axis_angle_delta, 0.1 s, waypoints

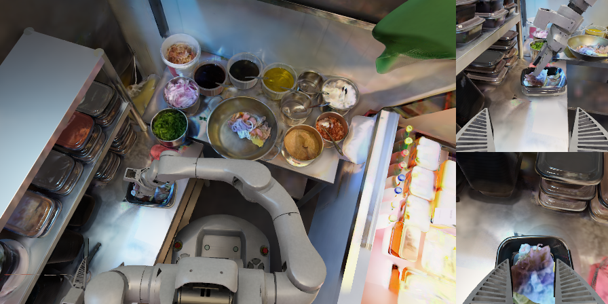R 343 344 143, 5 47 -88, 100 -10 0, 62. L 39 386 278, 82 -7 -57, -9 -100 0, 119. Camera 53 -45 1407, 34 2 -94, 5 -100 0

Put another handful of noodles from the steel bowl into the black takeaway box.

right position: -0.1 -0.2 0.1; rotation: -0.92 -0.29 -0.27 0.2; gripper: 6.3
left position: 0.0 0.0 0.0; rotation: -0.51 -0.85 0.16 0.7
